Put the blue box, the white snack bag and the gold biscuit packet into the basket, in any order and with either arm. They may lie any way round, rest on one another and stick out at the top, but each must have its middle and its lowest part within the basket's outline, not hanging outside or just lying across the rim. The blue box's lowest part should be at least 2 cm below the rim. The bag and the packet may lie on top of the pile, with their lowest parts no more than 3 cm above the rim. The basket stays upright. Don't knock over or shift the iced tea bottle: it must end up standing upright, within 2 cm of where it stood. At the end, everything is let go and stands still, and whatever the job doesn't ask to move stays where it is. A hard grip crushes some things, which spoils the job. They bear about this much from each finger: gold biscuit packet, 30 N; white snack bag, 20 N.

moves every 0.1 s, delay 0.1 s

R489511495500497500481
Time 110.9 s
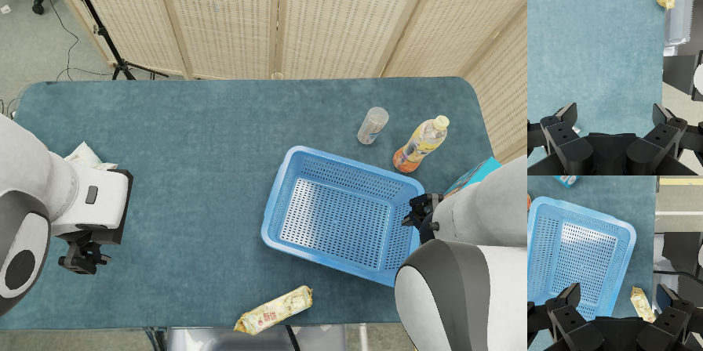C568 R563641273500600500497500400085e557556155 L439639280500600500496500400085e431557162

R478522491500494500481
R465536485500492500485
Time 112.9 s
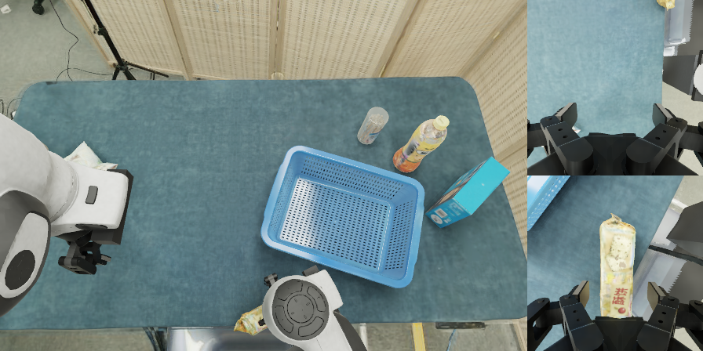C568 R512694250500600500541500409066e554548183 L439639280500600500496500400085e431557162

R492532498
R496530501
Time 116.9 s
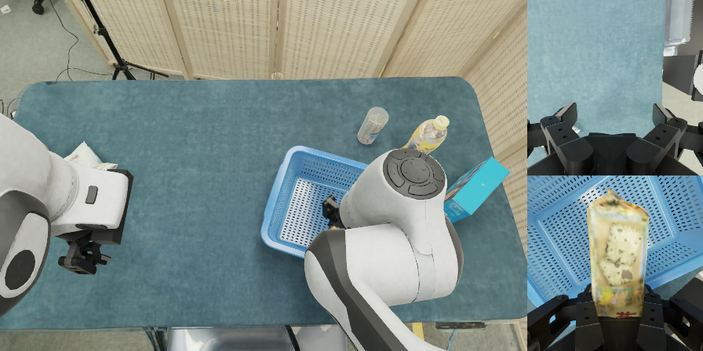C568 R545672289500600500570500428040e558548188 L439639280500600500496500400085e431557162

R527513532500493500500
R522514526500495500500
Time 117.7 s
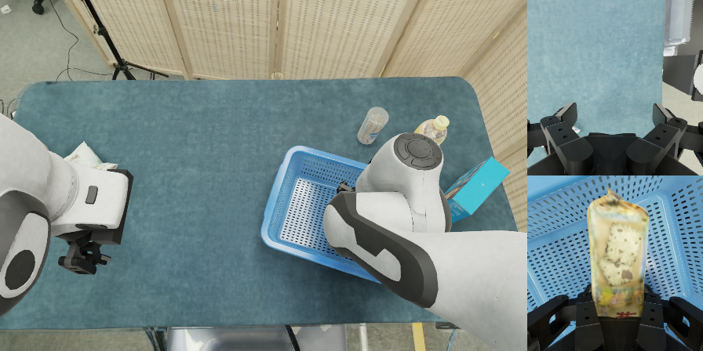C568 R557694303500600499578499438040e558553217 L439639280500600500496500400085e431557162

R501528502
R500525502
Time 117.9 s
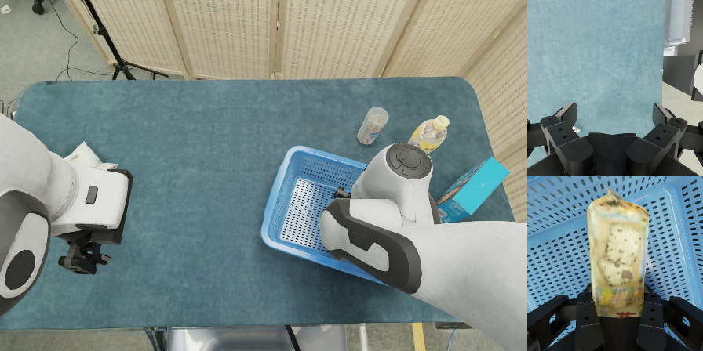C568 R557702303501600499578499438040e558556223 L439639280500600500496500400085e431557162

R500519502
R500516502
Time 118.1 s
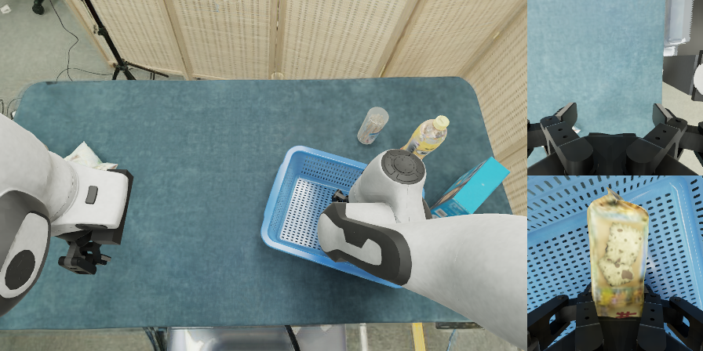C568 R557706303501600499578499438040e558557227 L439639280500600500496500400085e431557162

R501507502
R500502502
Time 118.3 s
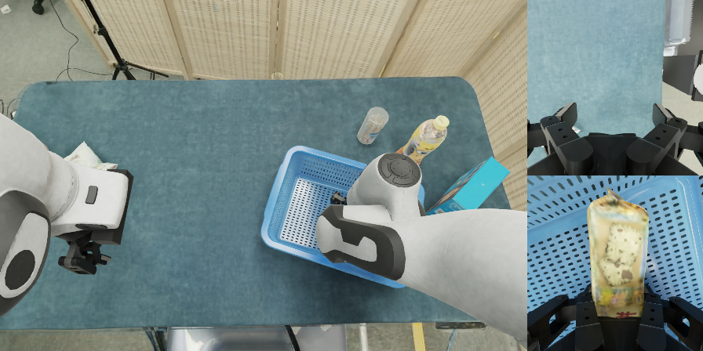C568 R557710303501600499578499438040e557559230 L439639280500600500496500400085e431557162

R500499501
hold
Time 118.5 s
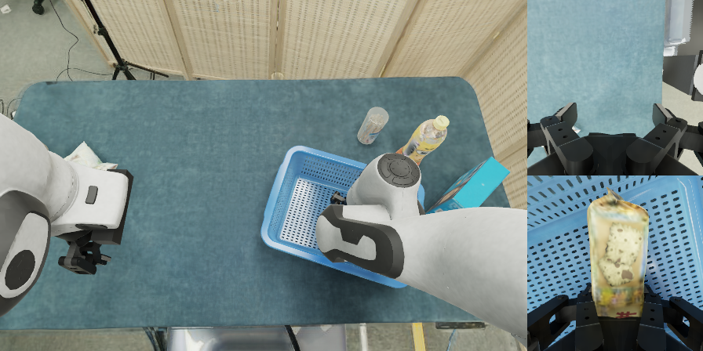C568 R557710303501600499578499438040e557559231 L439639280500600500496500400085e431557162

hold
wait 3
R500500500500500500514
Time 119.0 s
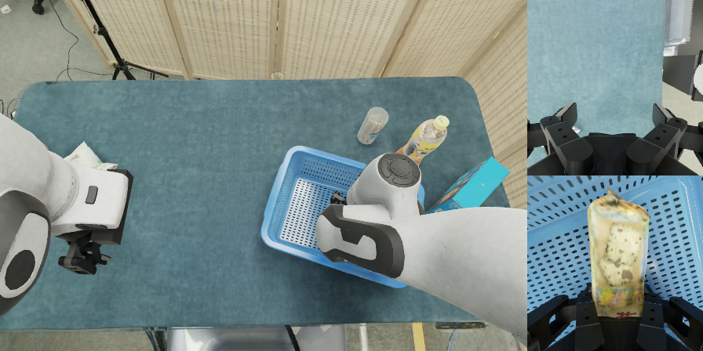C568 R557710303500600499578499438040e557559231 L439639280500600500496500400085e431557162

R500501500500500500514
R500501500500500500511
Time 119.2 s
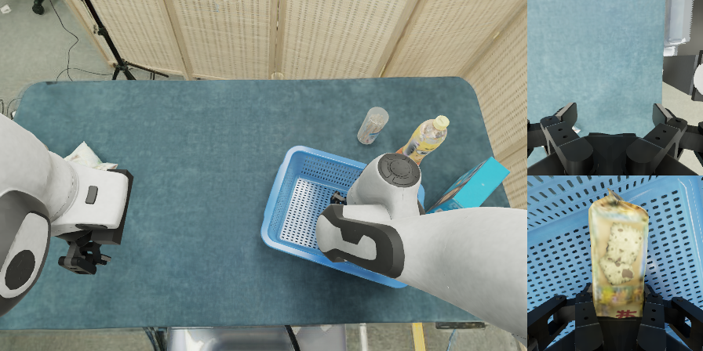C568 R557710303500600499578499438047e557559231 L439639280500600500496500400085e431557162

hold
R500483500
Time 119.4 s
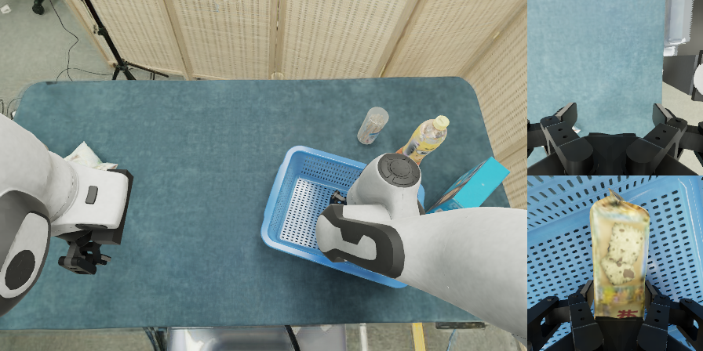C568 R557710303500600499578499438054e557559230 L439639280500600500496500400085e431557162

R500466500
R500444499500500500524
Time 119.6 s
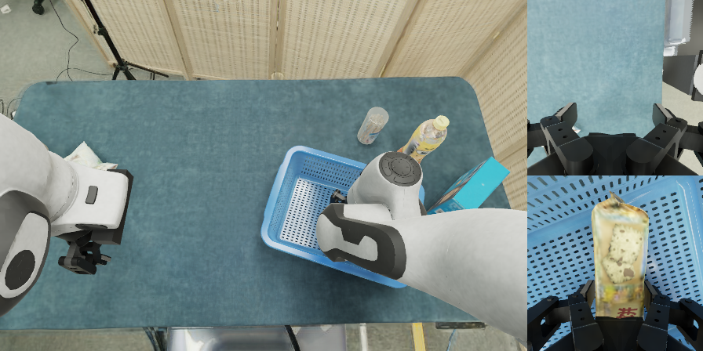C568 R557706304500600500578500438054e558558227 L439639280500600500496500400085e431557162

R501439497500500500524
R513449500500501500521
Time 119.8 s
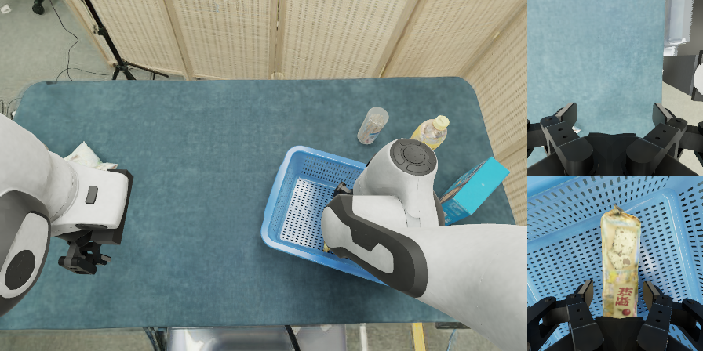C568 R557693304500600500578500438062e558553217 L439639280500600500496500400085e431557162

R525460503499502500512
R545474508499503500500
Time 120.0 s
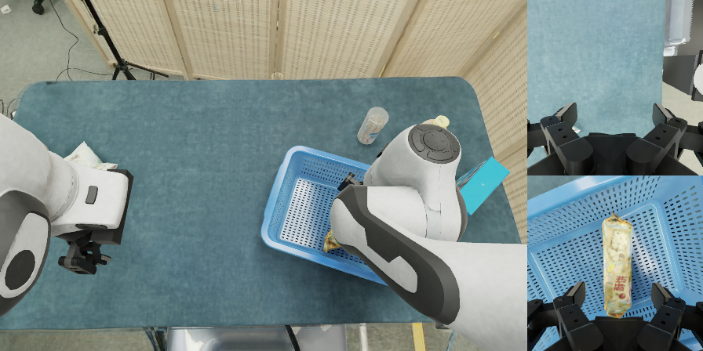C568 R560683304500600501577501437076e559550209 L439639280500600500496500400085e431557162

R555479510499504500500
R560485510500503499500
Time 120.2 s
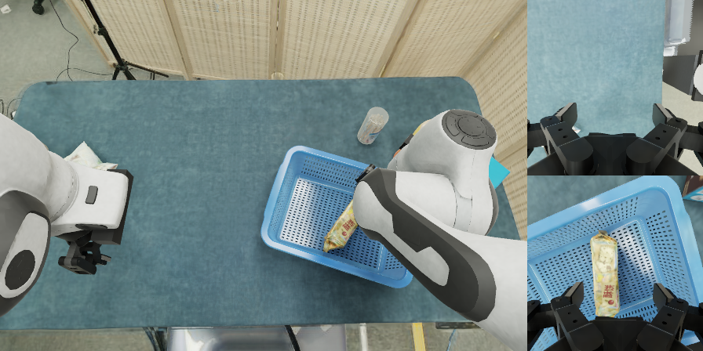C568 R570677306499600500576501435078e561550207 L439639280500600500496500400085e431557162

R559488511499503499500
R559493513499503500500
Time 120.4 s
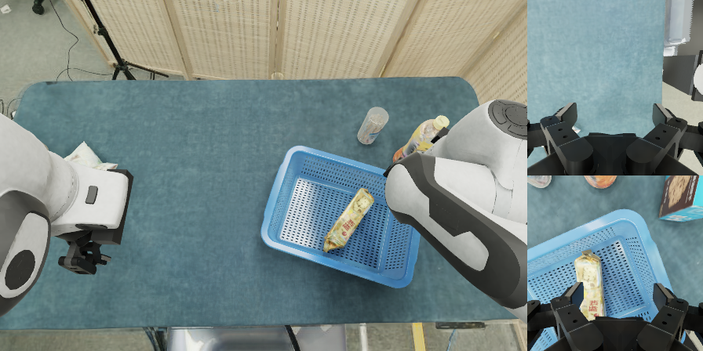C568 R583674307500600501574500433078e563550207 L439639280500600500496500400085e431557162

R561495513499503500500
R561498512500503500500
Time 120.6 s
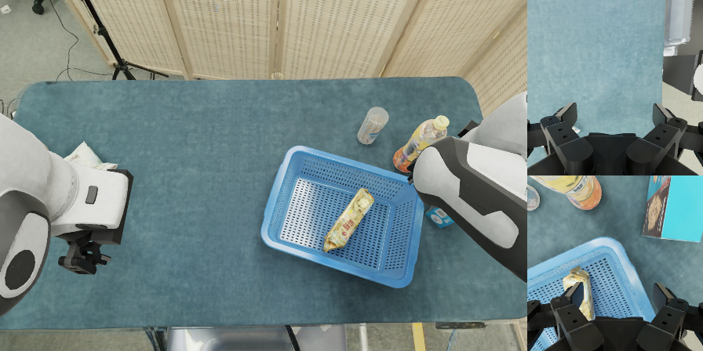C568 R596672310500600500572500431078e565551211 L439639280500600500496500400085e431557162

R559499512500503500500
R555505512499503500500
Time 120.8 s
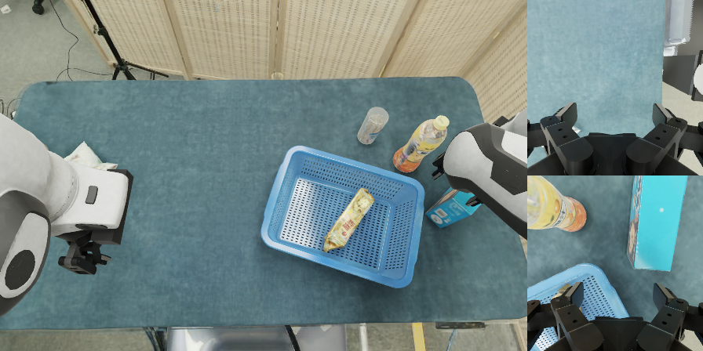C568 R609672312500600501570500429078e568553215 L439639280500600500496500400085e431557162

R554509512499503500500
R537515509
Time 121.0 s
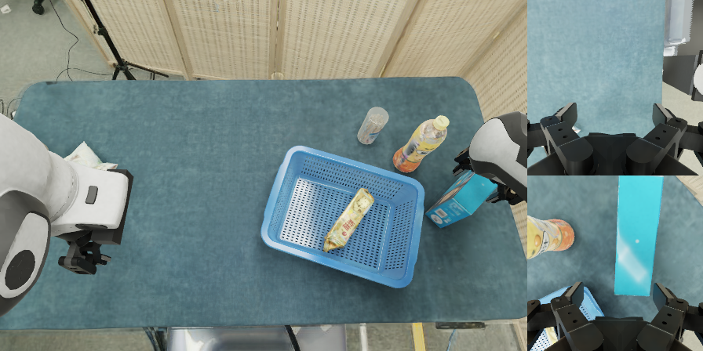C568 R620673314500600500569500427078e571555220 L439639280500600500496500400085e431557162

R523518507500502500500
R507512503
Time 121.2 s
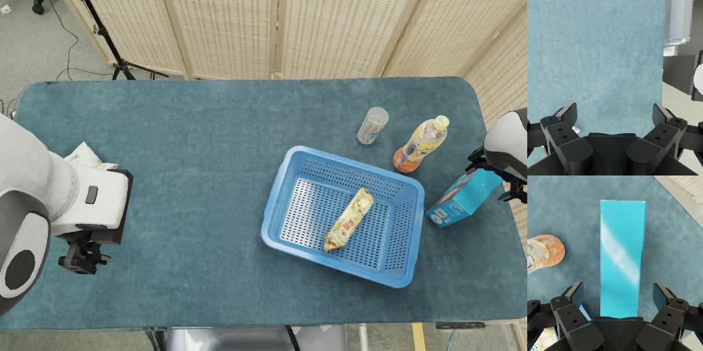C568 R628676316500600500568500426078e573558225 L439639280500600500496500400085e431557162

R502504503
R501498501
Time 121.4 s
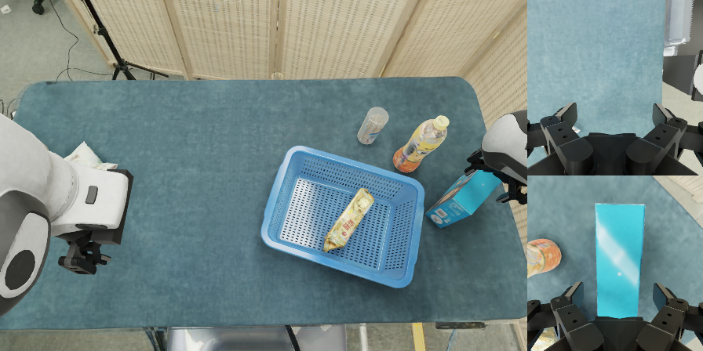C568 R629678316500600500567500426078e574559227 L439639280500600500496500400085e431557162

hold
hold
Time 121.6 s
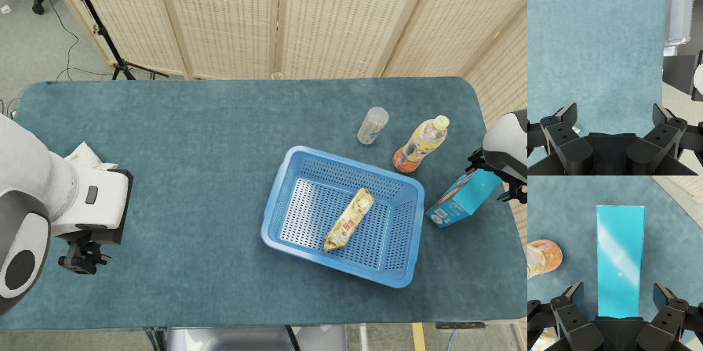C568 R629678316500600500567500426078e574559227 L439639280500600500496500400085e431557162

hold
R506508505
R511516510
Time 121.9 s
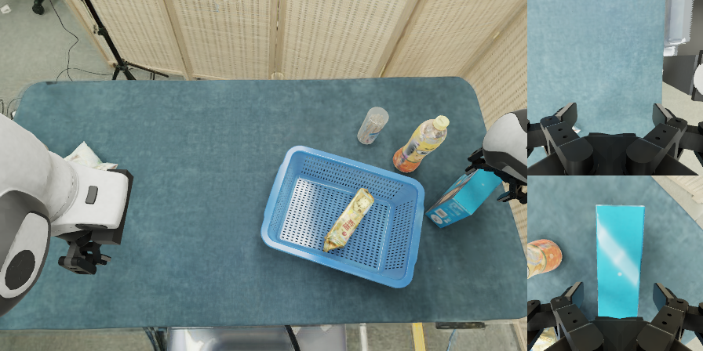C568 R629678316500600500567500426078e574559227 L439639280500600500496500400085e431557162

R509523509
R504524504
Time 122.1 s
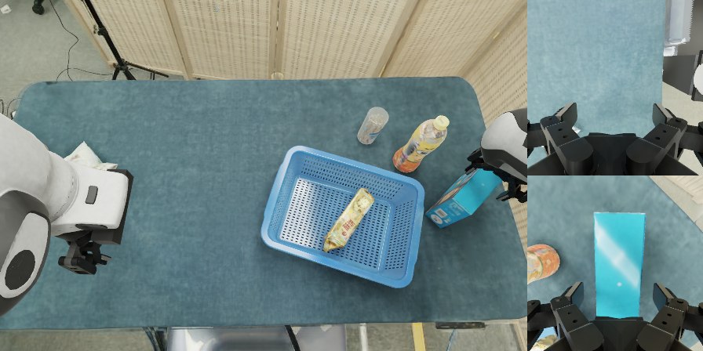C568 R631682318500600500567499426078e575561230 L439639280500600500496500400085e431557162

R499517500
R500512501
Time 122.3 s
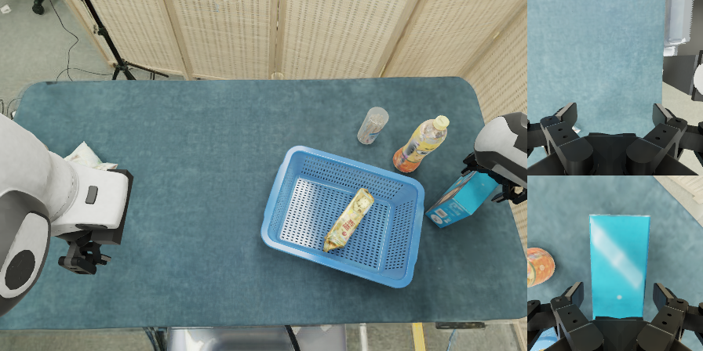C568 R632687318500600499567499426078e576563233 L439639280500600500496500400085e431557162

R501506501
R500502501
